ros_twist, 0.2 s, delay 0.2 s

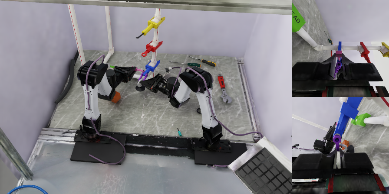R 314 73 131, 55 83 6, 38 -19 -90, 10. L 395 137 153, 90 -43 1, -2 0 100, 19. Camera -740 -45 1165, 67 7 -74, 9 -100 -1

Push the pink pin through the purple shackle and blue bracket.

right_twist: {linear: {x: 0.000, y: 0.000, z: 0.002}, angular: {x: 0.00, y: 0.00, z: 0.00}}
right_gripper: {position: 0.000}
left_twist: {linear: {x: 0.000, y: 0.020, z: 0.000}, angular: {x: 0.00, y: 0.00, z: -0.06}}
left_gripper: {position: 0.000}
